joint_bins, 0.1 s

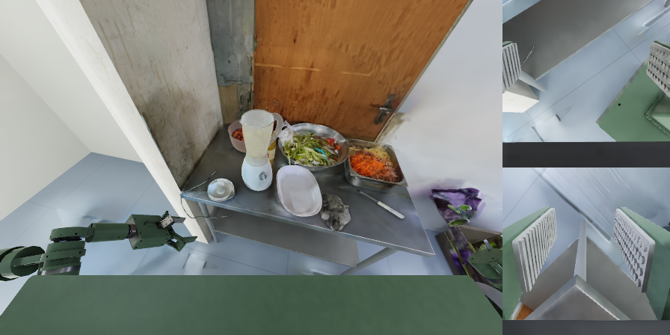R joints 133 -52 140 73 -16 -126 -98, 186 -866 158, 0 -1 -100, -50 86 -1, 43. L joints -96 -36 165 -148 2 66 -36, 382 236 160, 37 -44 -82, -77 -64 0, 85. Torso joints 357. Base. Head 0 48. Camera 113 -1 804, 68 0 -74, 0 -100 0

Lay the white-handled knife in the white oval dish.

128 128 128 128 128 128 128 127 128 128 128 128 128 128 128 255 128 132 129 129 128 128
